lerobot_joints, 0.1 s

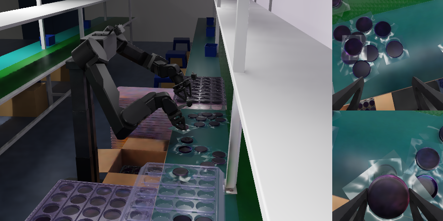R joints -37 32 68 -111 -40 -53 67, 421 -114 89, 49 14 -86, 25 -97 -2, 62. L joints 48 -41 -70 118 51 54 -69, 432 159 153, 49 -14 -86, -26 -97 1, 75. Camera 518 -1829 799, -10 93 -34, 99 10 0
{"right_j1.pos": -37.3, "right_j2.pos": 31.8, "right_j3.pos": 68.0, "right_j4.pos": -111.1, "right_j5.pos": -40.3, "right_j6.pos": -53.4, "right_j7.pos": 67.2, "right_grip.pos": 62, "left_j1.pos": 48.2, "left_j2.pos": -41.0, "left_j3.pos": -70.0, "left_j4.pos": 117.6, "left_j5.pos": 51.3, "left_j6.pos": 54.3, "left_j7.pos": -68.7, "left_grip.pos": 75}

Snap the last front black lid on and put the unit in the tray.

{"right_j1.pos": -36.3, "right_j2.pos": 30.0, "right_j3.pos": 68.3, "right_j4.pos": -106.5, "right_j5.pos": -41.0, "right_j6.pos": -51.8, "right_j7.pos": 64.6, "right_grip.pos": 51, "left_j1.pos": 48.2, "left_j2.pos": -41.0, "left_j3.pos": -70.0, "left_j4.pos": 117.6, "left_j5.pos": 51.3, "left_j6.pos": 54.3, "left_j7.pos": -68.7, "left_grip.pos": 76}
